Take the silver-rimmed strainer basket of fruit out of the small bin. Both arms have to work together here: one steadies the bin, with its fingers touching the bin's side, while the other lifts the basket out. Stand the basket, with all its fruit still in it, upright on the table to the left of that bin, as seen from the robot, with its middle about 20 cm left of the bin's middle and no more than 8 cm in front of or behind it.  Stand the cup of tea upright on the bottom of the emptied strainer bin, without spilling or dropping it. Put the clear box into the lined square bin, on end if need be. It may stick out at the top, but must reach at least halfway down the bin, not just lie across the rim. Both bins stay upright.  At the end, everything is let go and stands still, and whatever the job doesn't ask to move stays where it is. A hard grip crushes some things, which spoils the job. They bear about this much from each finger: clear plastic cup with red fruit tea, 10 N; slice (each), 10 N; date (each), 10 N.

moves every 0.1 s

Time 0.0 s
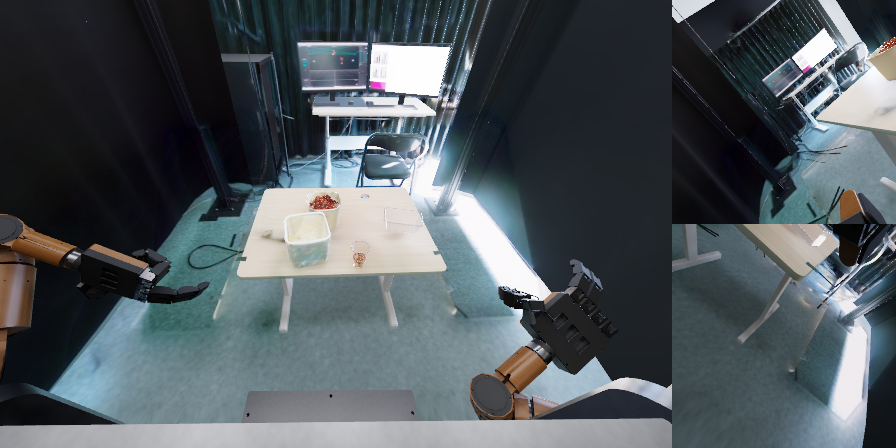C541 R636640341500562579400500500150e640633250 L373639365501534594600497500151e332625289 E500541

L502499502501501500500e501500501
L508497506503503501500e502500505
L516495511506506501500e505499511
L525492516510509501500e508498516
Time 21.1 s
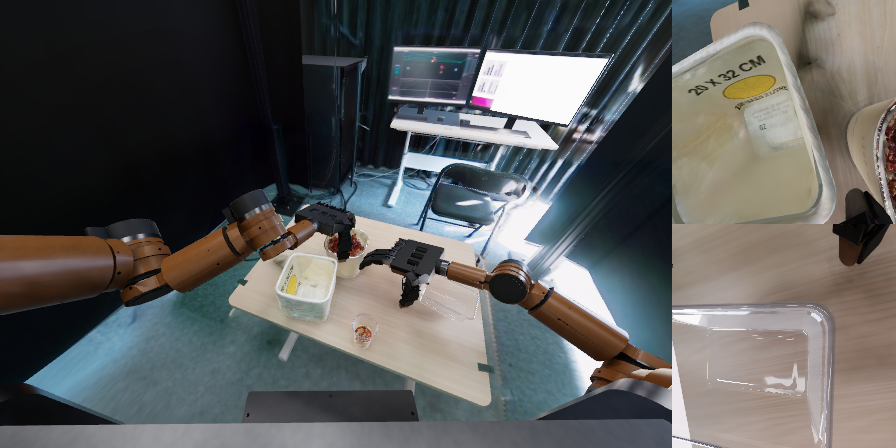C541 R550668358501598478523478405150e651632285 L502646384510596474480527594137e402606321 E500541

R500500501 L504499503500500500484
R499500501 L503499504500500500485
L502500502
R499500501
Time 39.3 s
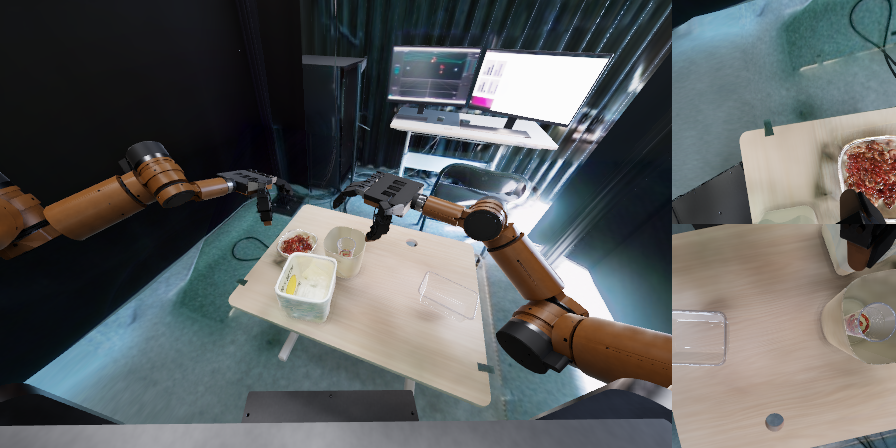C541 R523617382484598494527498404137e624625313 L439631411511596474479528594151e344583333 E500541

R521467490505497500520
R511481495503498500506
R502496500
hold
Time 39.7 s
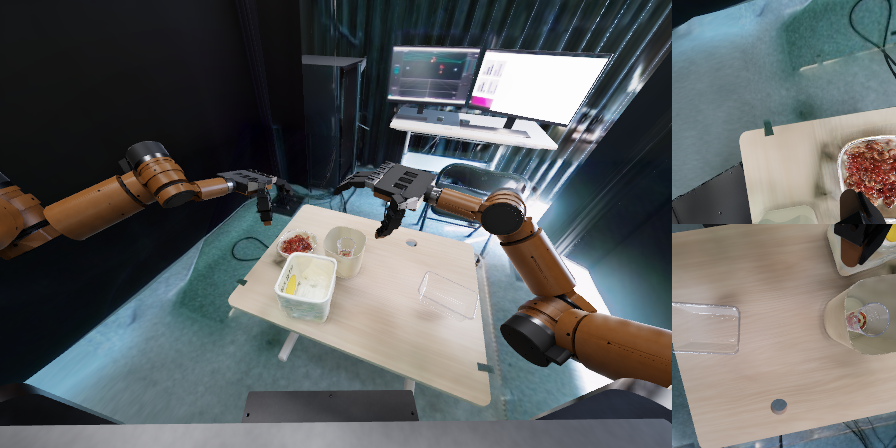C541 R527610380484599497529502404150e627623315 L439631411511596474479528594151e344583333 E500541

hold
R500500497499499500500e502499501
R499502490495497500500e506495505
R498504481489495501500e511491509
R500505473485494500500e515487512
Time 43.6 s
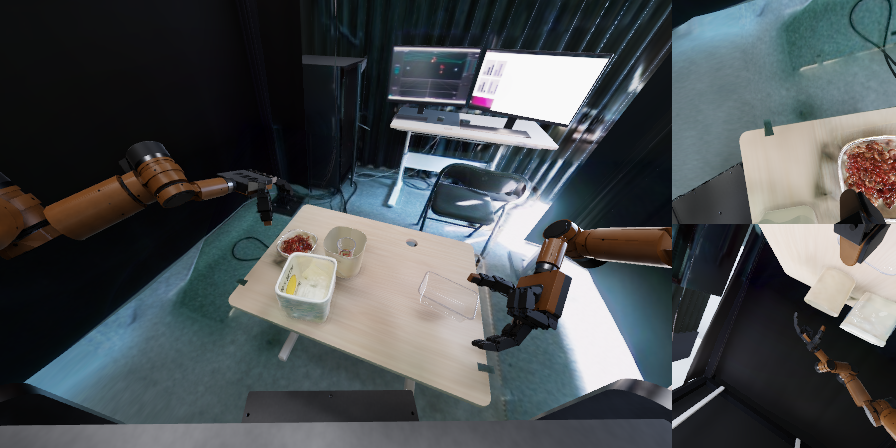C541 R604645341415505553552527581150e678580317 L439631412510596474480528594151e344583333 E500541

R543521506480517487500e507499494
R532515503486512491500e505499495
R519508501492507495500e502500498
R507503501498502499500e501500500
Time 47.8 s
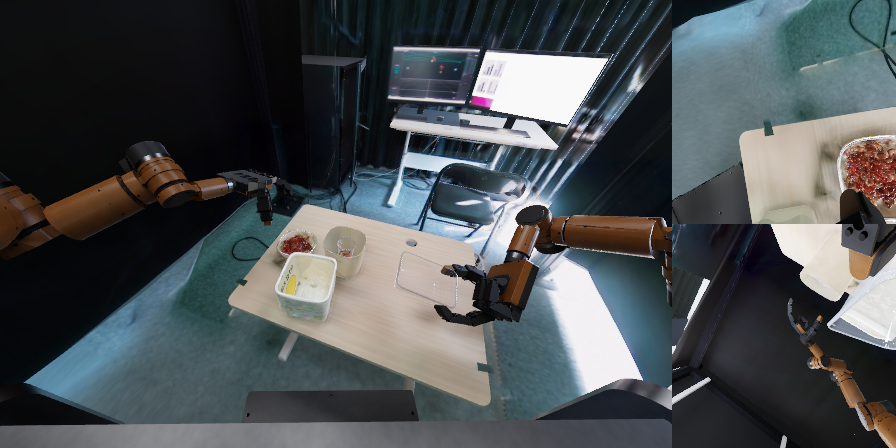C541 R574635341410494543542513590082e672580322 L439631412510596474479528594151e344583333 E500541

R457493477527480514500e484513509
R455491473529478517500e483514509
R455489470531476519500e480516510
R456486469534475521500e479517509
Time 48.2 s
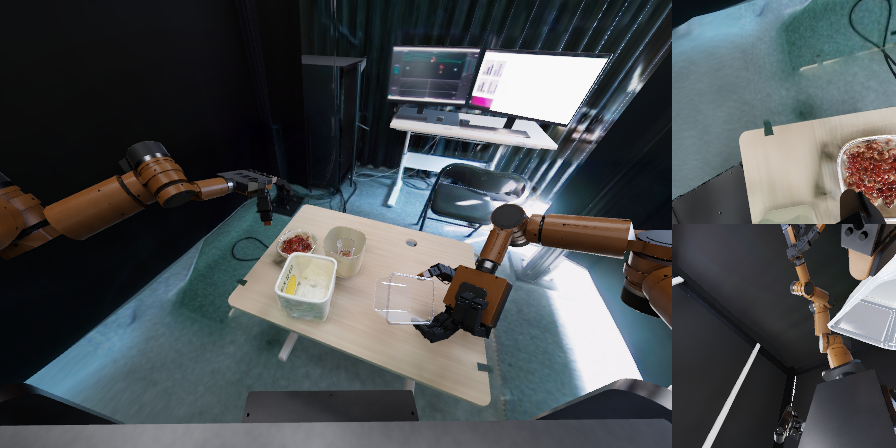C541 R555631329410457497509473596082e664587326 L439631412510596474479528594151e344583333 E500541

R457484468536475523500e478518508
R459483468537475525500e477519506
R461482470538475527500e476519505
R462481475539477528500e475520504
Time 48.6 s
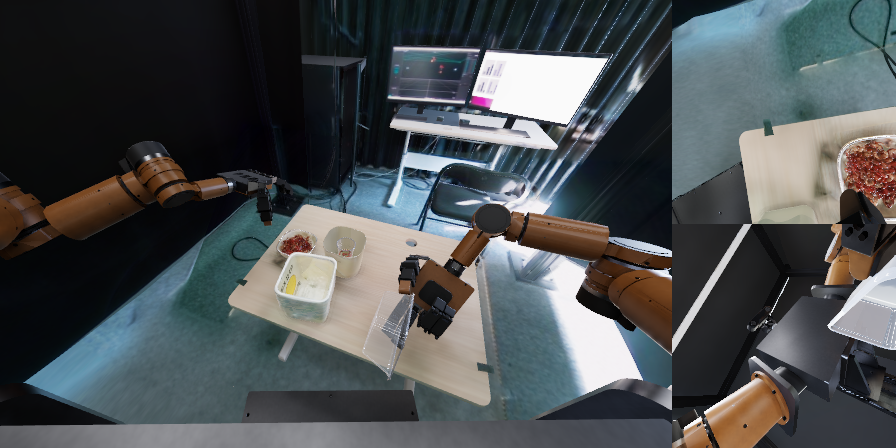C541 R537624315445448435498423563082e654595328 L439631412511596474479528594151e344583333 E500541

R464480480540479528500e475520502
R465478485541482527500e475520500
R465477491540485527500e475519499
R466474497538487526500e475518497
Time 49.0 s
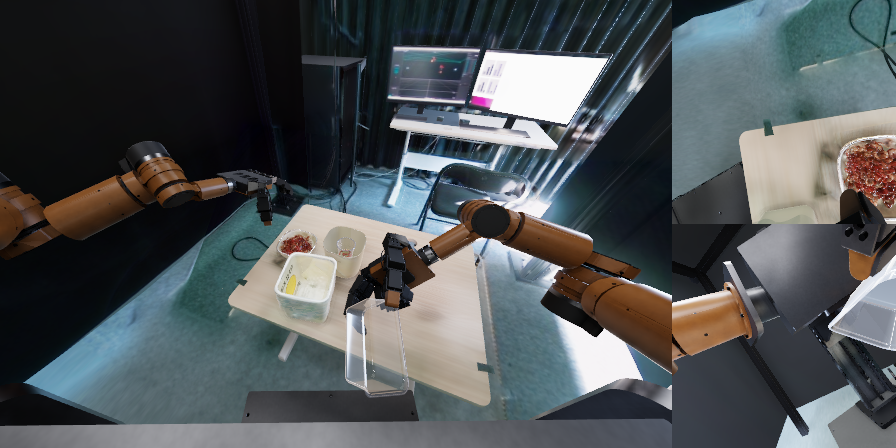C541 R522615310484488402527404507082e643603328 L439631411511596474479528594151e344583333 E500541

R468472503537492524500e476518496
R470469508535495523500e478517495
R473468512532497521500e479515494
R477469515529500518500e481513494
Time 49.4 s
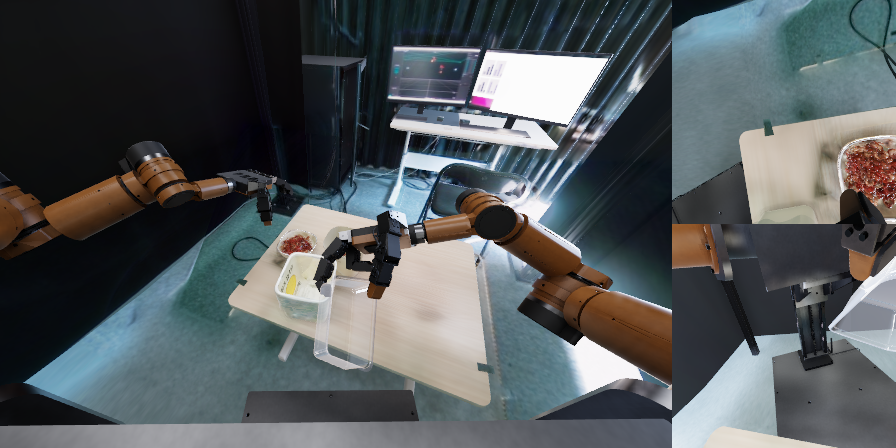C541 R509602315486537408558428462082e634610326 L439631411511596474479528594151e344583333 E500541

R482470516525502516500e484511494
R486472515520503513500e486509495
R489477513516503510500e488507496
R493483509511502507500e491505497
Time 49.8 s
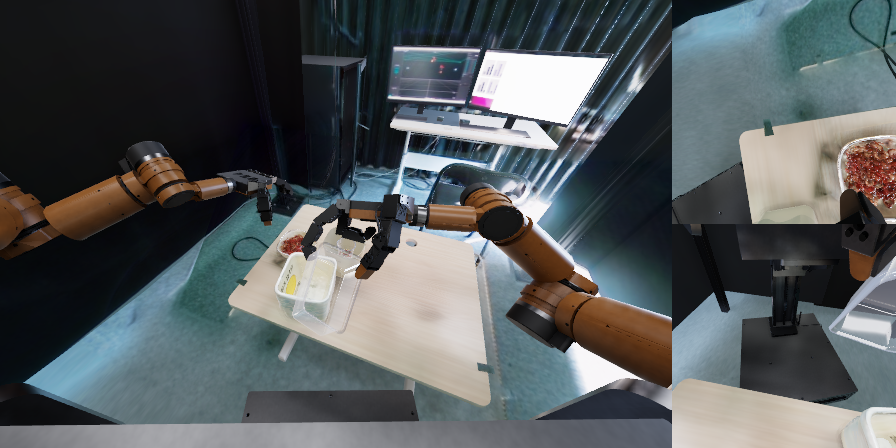C541 R503591322474559424567454441082e628614324 L439631411511596474479528594151e344583333 E500541

R497490505505501504500e495503498
R499496502e498501499
hold
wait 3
R498501502503501500500e498500500
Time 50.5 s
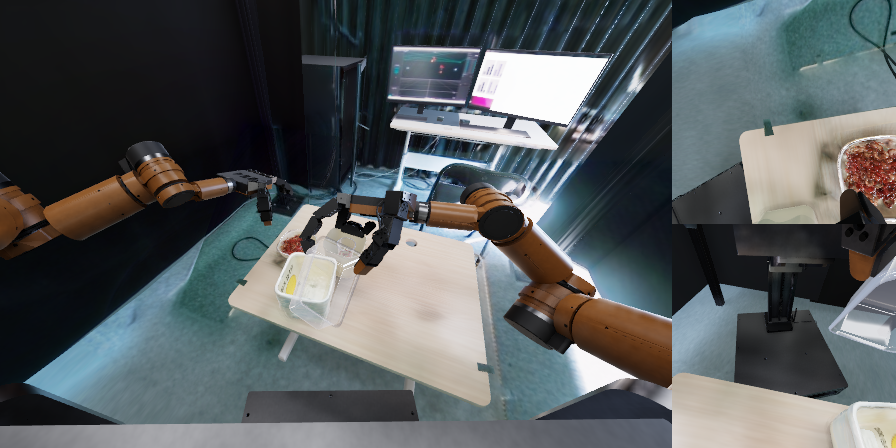C541 R502590323472561426568458439082e627615323 L439631411511596474479528594151e344583333 E500541

R495505509509502500500e495501500
R491508518516503499500e491502499
R487510526521504499500e488503498
R486510531525505499500e487504497
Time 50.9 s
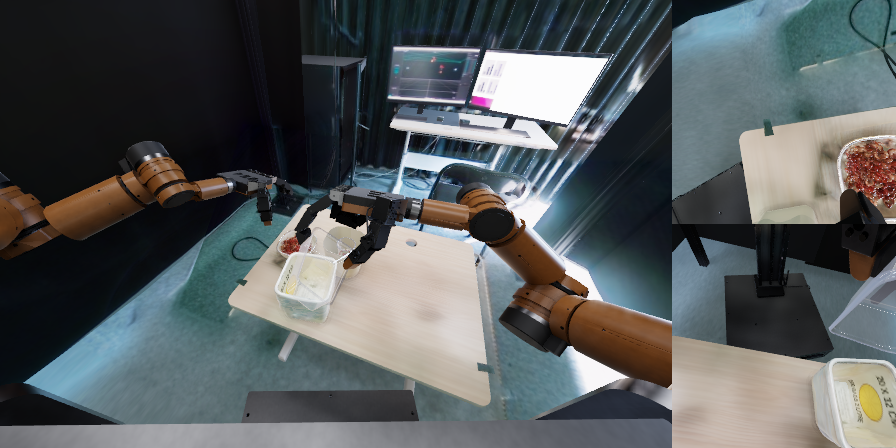C541 R498594332469580449563478426082e623616322 L439631411511596474479528594151e344583333 E500541

R487509533526506499500e486504496
R488506532525506498500e487504496
R490504529521505498500e487503497
R493501522517504498500e490502497
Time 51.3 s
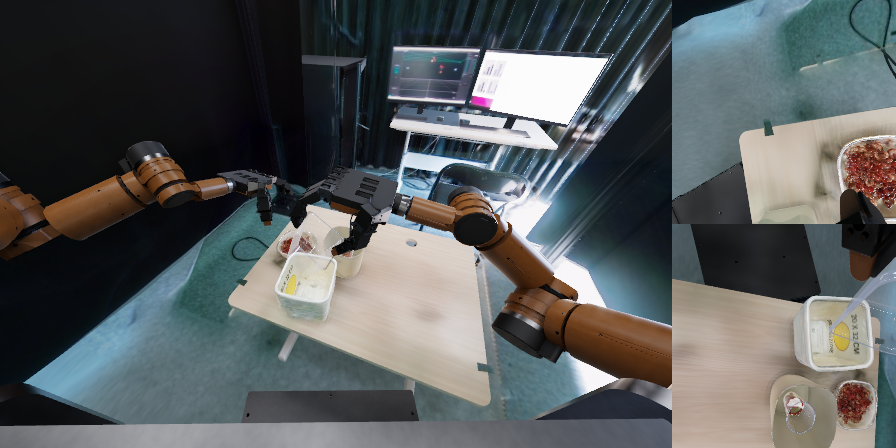C541 R493596346468594485556506418082e618617321 L439631411511596474479528594151e344583333 E500541

R496501512509503499500e494501498
R498500504e498500499
hold
hold
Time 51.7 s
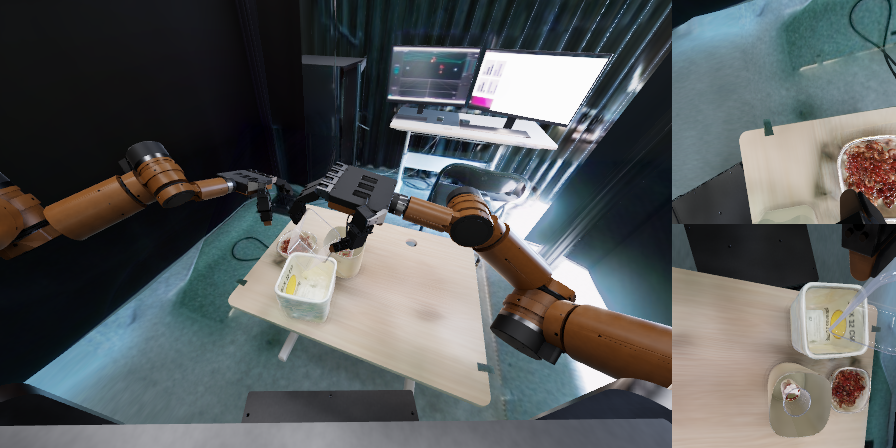C541 R492596349468594490555510417082e616617320 L439631411511596474479528594151e344583333 E500541

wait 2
R493518501499500495500e495497502
R480557502496501485500e484494503
R476582502494502479500e476492503
R484564501496501484500e481493502
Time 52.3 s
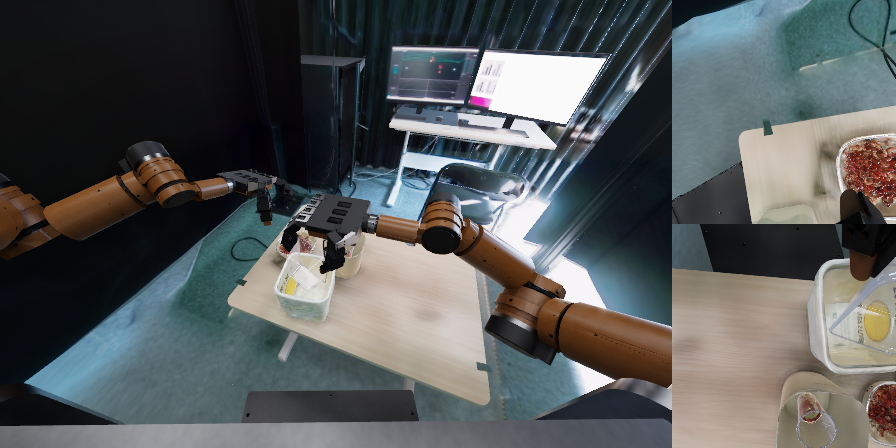C541 R485621349490598485554493416082e610615321 L439631411511596474479528594151e344583333 E500541

R494524500499500494500e493497501
R499503500
hold
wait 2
R500513500e502504497
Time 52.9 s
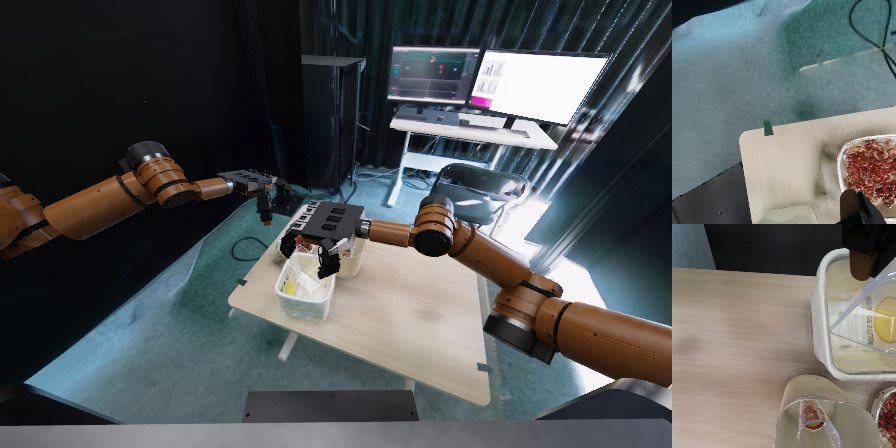C541 R484626349493599485553491416082e609615321 L439631411511596474479528594151e344583333 E500541

R500537500e507511490
R501542500e507512488
R501521500e503506494
R501504500
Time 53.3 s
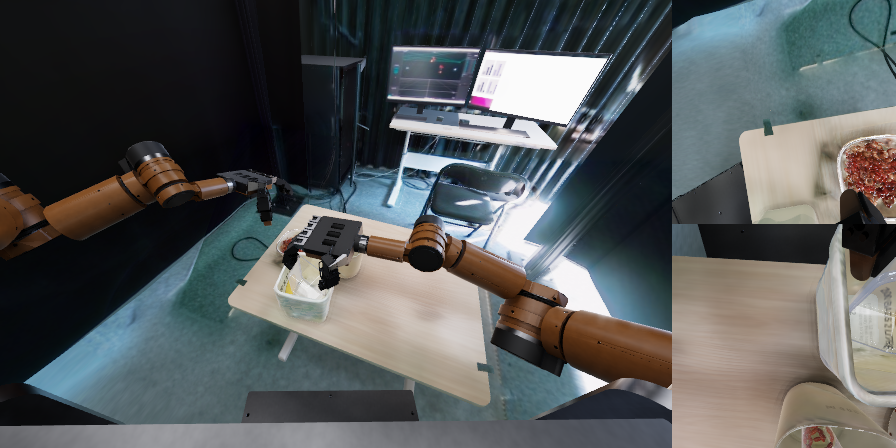C541 R484638349493599484553491416082e611618318 L439631411511596474479528594151e344583333 E500541

hold
hold
hold
R500500500500500500512
R500500500500500500512
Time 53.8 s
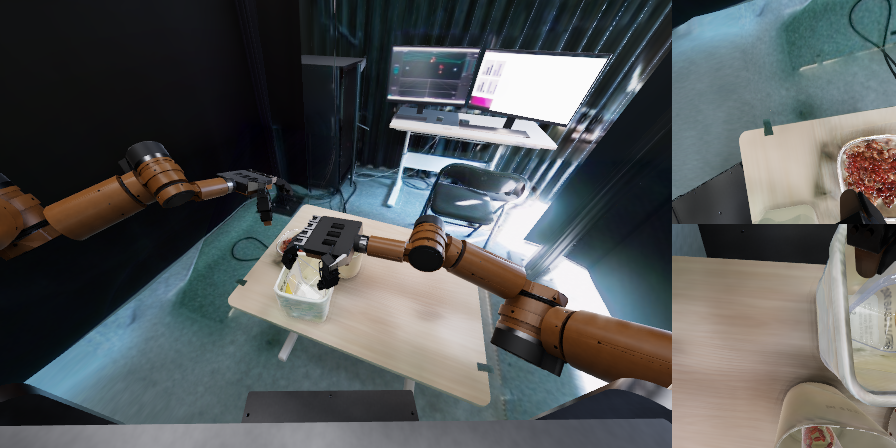C541 R484638350493599484553491416091e611618318 L439631411511596474479528594151e344583333 E500541

R501500499500500500517
R502500498500500500514
hold
hold
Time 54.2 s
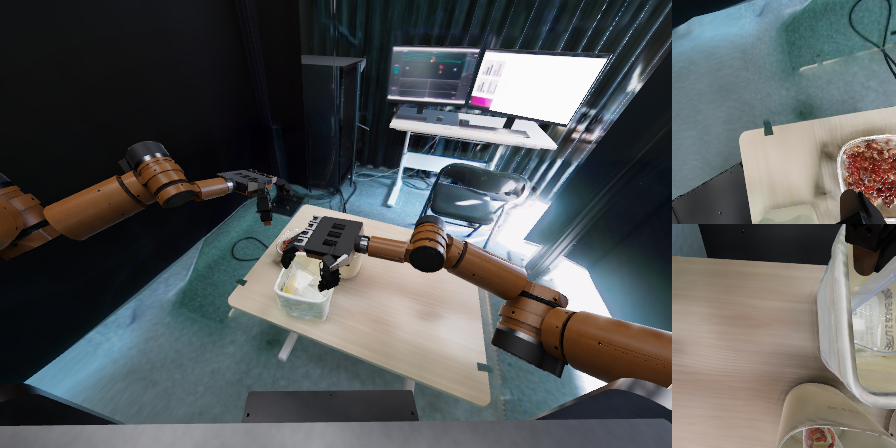C541 R485637349493599484553491416107e611619318 L439631411511596474479528594151e344583333 E500541

R501489500500500500505
R501478500500500500505
R500469499500500500510
R501465499500500500509
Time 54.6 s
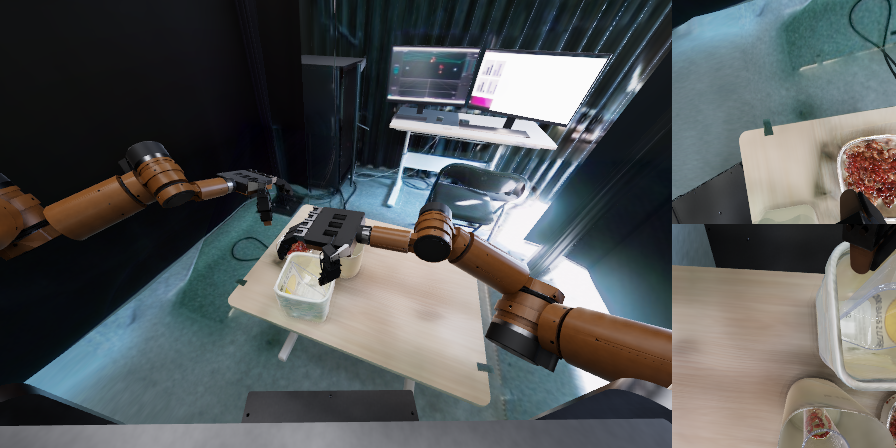C541 R485627349493598484553490416120e609617320 L439631411511596474479528594151e344583333 E500541

R500463500501500501511e495485514
R500463500501500500509e495482516
R501480500
R500495500
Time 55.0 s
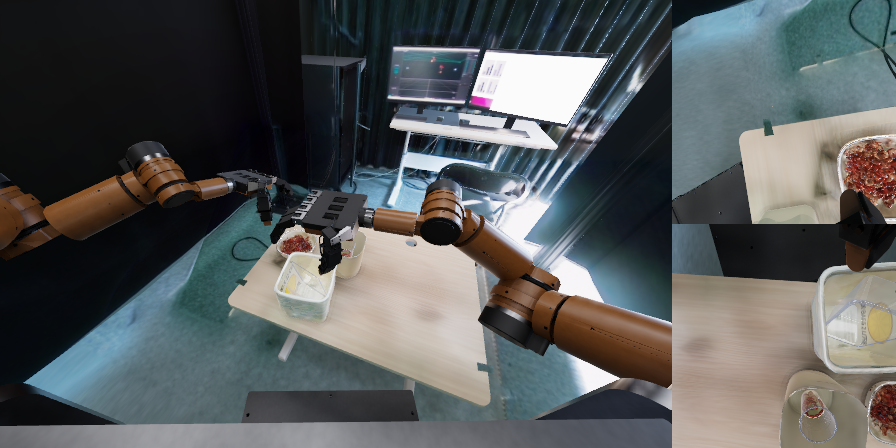C541 R485616349493599485553490416131e607612324 L439631411511596474479528594151e344583333 E500541

hold
hold
hold
hold
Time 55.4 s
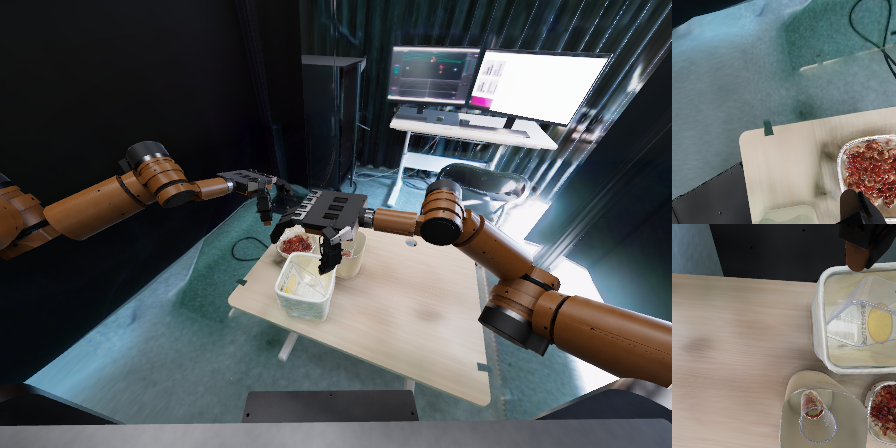C541 R485616349493599485553490416131e607612324 L439631411511596474479528594151e344583333 E500541

hold
hold
hold
hold
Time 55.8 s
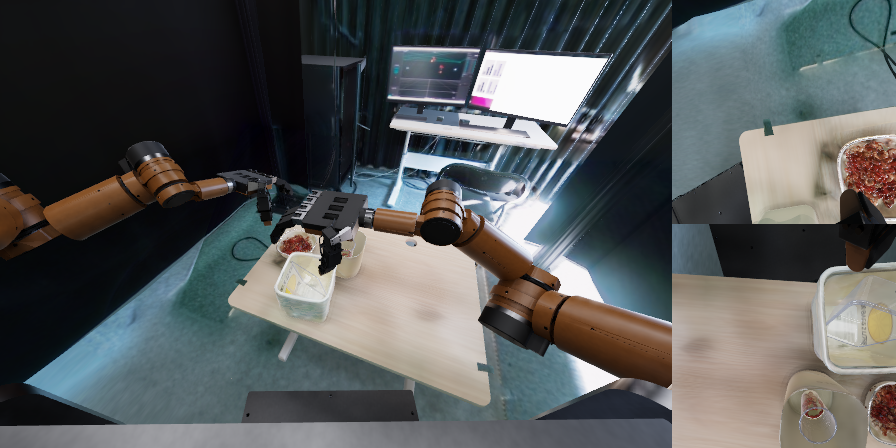C541 R485616349493599485553490416131e607612324 L439631411511596474479528594151e344583333 E500541

hold
hold
hold
hold
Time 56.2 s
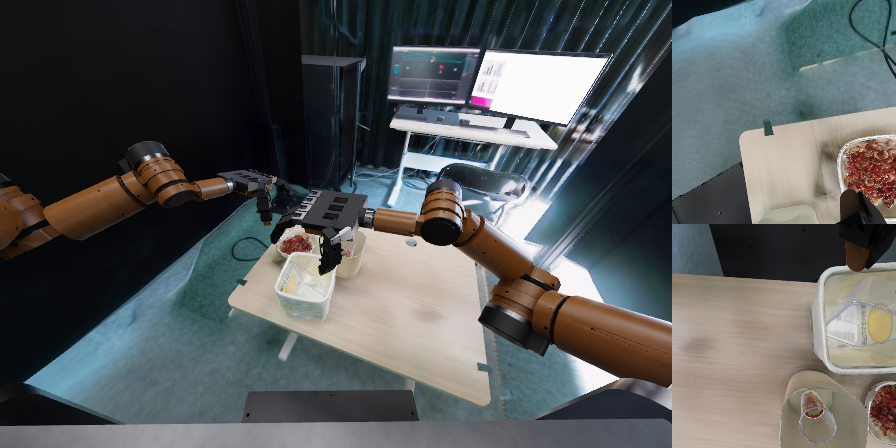C541 R485616349493599485553490416131e607612324 L439631411511596474479528594151e344583333 E500541

done
